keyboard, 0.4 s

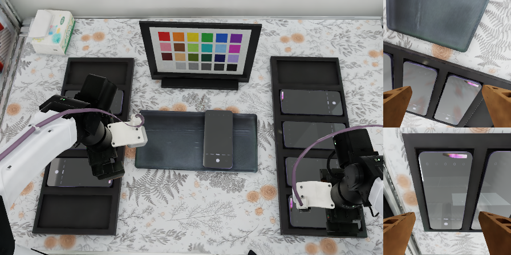R 296 797 171, 0 100 -1, 4 1 100, 88. L -209 781 306, 5 99 12, 28 10 -96, 97. Camera 863, -2 91 42, 100 2 0

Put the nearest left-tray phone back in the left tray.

L> d45 w11 k1 q11
